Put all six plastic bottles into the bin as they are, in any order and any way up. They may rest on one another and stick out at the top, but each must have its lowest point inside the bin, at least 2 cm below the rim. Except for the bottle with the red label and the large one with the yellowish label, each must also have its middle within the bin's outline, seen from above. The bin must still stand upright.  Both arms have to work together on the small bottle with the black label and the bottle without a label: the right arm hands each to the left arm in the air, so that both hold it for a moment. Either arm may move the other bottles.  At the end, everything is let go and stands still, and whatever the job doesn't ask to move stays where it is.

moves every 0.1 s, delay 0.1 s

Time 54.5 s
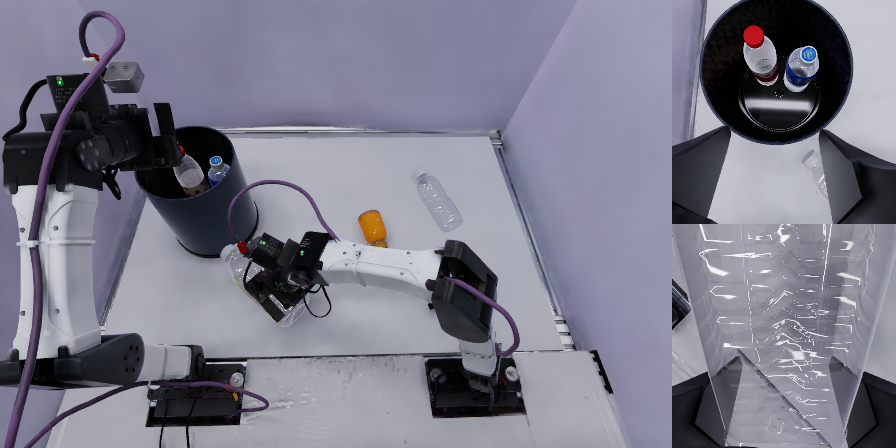C558 R469691316457590507557521580071 L417621363496561579600497507072

R495441554522467547490 L557500471485510457500
R498437561529472546490 L562502465480510452500
R502440560531480541490 L558506464476509454500
R505442558532486535490 L553508465474508457500
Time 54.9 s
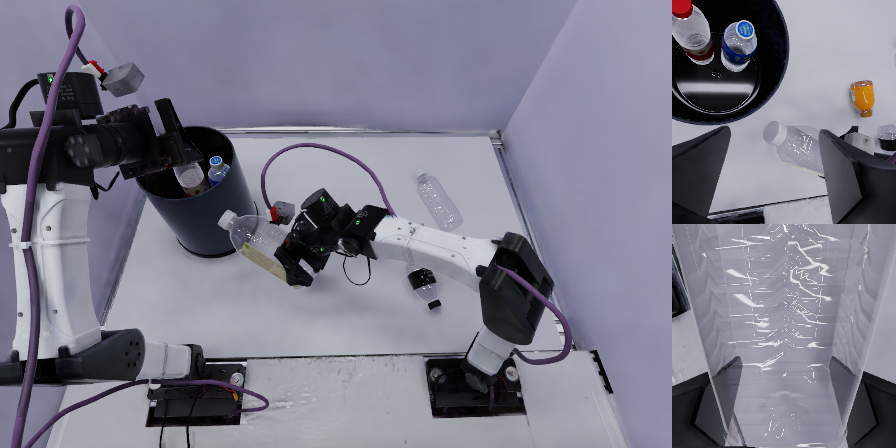C558 R475680334427568507530523593071 L430620357524564573593464501072

R503451543527490527490 L542506470476506466500
R501459531522492521490 L533504475479505472500
R496468516515492516490 L522502481485504481500
R493476506510493512490 L514500486490503487500
